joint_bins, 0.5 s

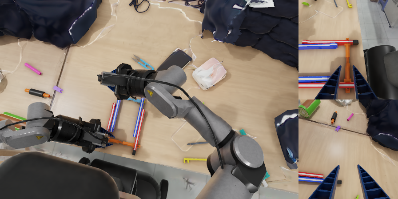R joints -58 -42 57 -94 94 -45 35, 391 82 150, 8 74 -67, 95 15 28, 39. L joints -10 57 -47 -129 -117 -44 -49, 179 34 61, 4 -72 -70, -100 -5 -1, 25. Camera 189 -120 911, 21 6 -98, 26 -97 0

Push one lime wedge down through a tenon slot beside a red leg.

192 142 81 165 158 155 173 101 128 128 128 128 128 128 128 62
